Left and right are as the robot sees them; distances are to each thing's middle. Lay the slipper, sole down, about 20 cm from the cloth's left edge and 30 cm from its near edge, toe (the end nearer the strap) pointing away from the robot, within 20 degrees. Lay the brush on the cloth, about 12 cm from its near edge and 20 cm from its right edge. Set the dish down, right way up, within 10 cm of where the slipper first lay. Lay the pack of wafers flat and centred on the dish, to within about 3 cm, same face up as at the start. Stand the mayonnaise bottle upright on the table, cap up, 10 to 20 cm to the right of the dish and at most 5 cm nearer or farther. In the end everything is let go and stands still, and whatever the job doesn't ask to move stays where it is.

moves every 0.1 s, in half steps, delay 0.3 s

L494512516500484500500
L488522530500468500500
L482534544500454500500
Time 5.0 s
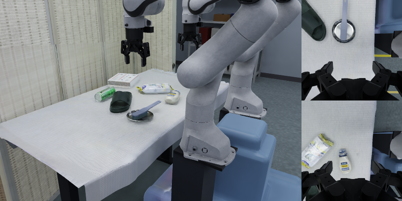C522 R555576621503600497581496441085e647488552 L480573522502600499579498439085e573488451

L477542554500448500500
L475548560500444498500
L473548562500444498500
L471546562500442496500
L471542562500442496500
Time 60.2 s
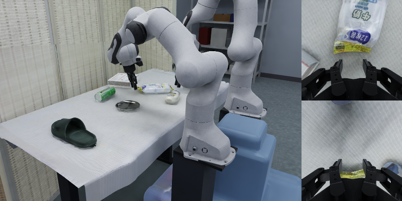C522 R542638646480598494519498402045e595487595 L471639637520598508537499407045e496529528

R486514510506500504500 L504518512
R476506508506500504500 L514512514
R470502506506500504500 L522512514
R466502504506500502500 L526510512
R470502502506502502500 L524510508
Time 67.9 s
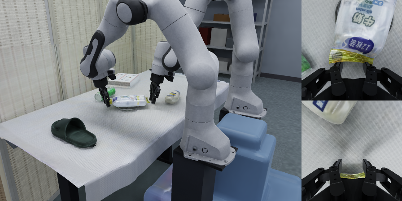C522 R500637581479598495522499402045e582489577 L436639573520598509540500409045e490507496

R538440518 L466426490
R540482516502498494500 L472464488
R538512516502498492500 L478492490
R534526516502498492500 L478504490
R528526516502500492500 L478506490
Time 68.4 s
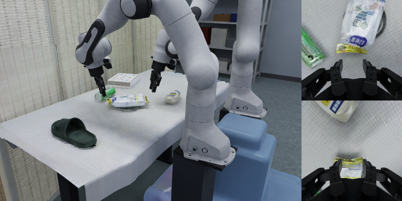C522 R501620582475597494523500403045e596483574 L432624574519598509541500409045e493503494

R520522514502500494500 L478506492
R510514510 L480504496
R500508504 L484502500
R496504500 L488502504
R494502498 L494500504
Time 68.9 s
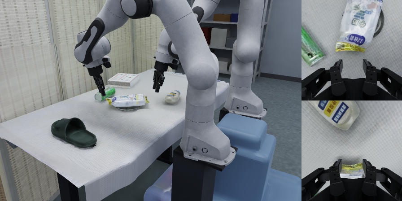C522 R505622584478598495523500403045e598483574 L431624572520598508541500409045e493503494

R494500498 L496500502
R492498500
R492498502
R492498502
R494500502
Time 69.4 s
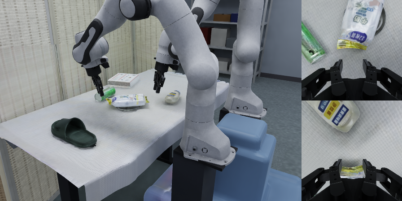C522 R506623584479598495523500403045e597483575 L429624573520598509541500409045e492504494

hold
hold
hold
hold
hold
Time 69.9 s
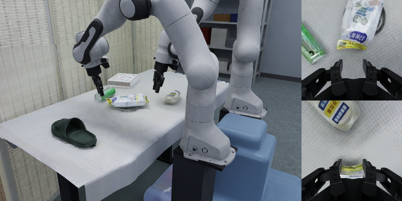C522 R505623584479598495523500403045e597483575 L429624573520598508540499408045e492504494

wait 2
R514502514496490504540 L492488472500500504500
R528504528494480508540 L483478446498498506500
R538506538492472512537 L475470424496498508500
R550508547490468514529 L475462408496500510500
R556506547490466514520 L477460398496502510500
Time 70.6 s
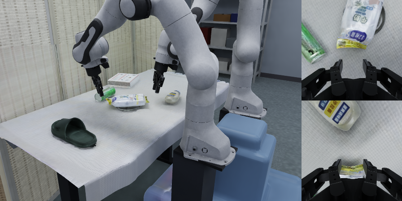C522 R505623584479597494525500403052e597483575 L428624572519598508541499409045e492503494

R556504543490464514512 L483462398496502510500
R558500539490464516500 L487462398496502510500
R556498535488464516500 L487464398496502510500
R556494531488464518500 L489466402496502510500
R556494531486464518500 L487466402496502512500
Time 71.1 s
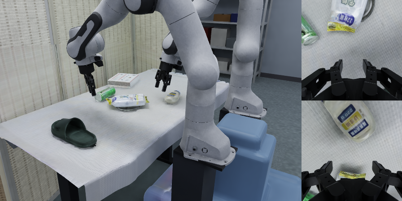C522 R512626595474595483544496410085e597483577 L420617556513599505543499410045e497498489

R554492529486464518500 L487466402496502512500
R552492527486464518500 L487468406496502512500
R552492527486466520500 L485468406498502512500
R550492527486464520500 L483470404498502512500
R548494527486466520500 L483472406498504512500
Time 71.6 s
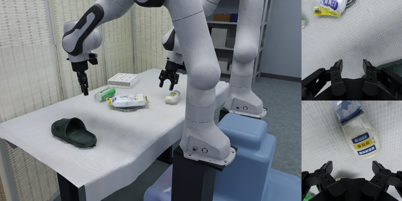C522 R521628603472591471562494422085e599483581 L415611540507600501543498410045e502493484

R548496531486464520500 L493482432498504510500
R546498532486462520500 L502492460500504508500
R540500532486464518500 L510500484502504506500
R524502522490474514500 L512506494
R518504518492476510500 L512508494
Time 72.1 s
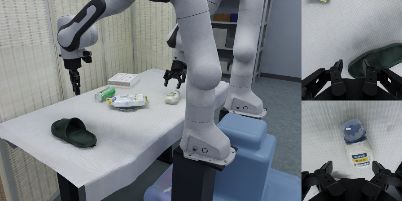C522 R530628610470586458577496437085e600483585 L410605525502600499544498410045e507490481

R514504512492478510500 L510508494
R514502510492478510500 L510504494
R514500510492482510500 L506500496
R514500510492484508500 L504498496
R514500510494484508500
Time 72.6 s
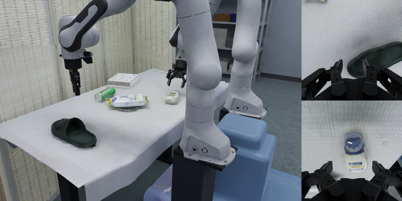C522 R535629615472582451585498447085e599484589 L411606525501600499542499409045e508489481

R512500508494484508500
R512498508494484508500 L500500506
R506498502494488508500 L498502506
R502496500494492506500 L498502506
R500496496496494506500 L498502504
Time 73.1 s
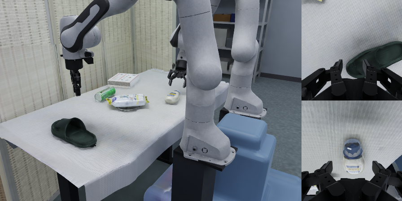C522 R538630617473580447589499454085e597485591 L412606524500600500542500409045e509489480

R500496494496494506500 L498502504
R500494494496494506500 L498502502
R500494494496494506500 L498502502
R498496496498496504500 L498502502
hold
